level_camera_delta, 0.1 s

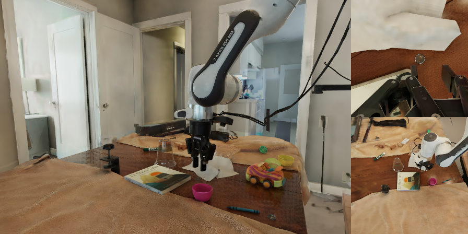R 83 259 683, -1 100 -2, 54 -1 -84, 40. Camera 315, 0 12 99, 100 1 0

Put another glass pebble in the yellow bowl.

R502499506502499498499
